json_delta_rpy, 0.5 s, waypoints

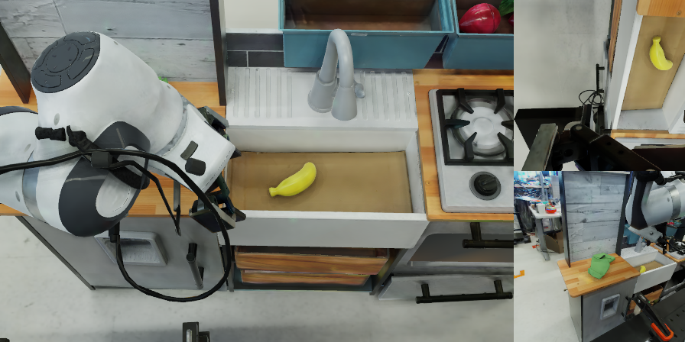R 552 -168 157, 3 -41 -91, 100 8 0, 84. Camera 230 -196 922, 41 0 -91, 0 -100 0

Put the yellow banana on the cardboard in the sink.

{"done": true}
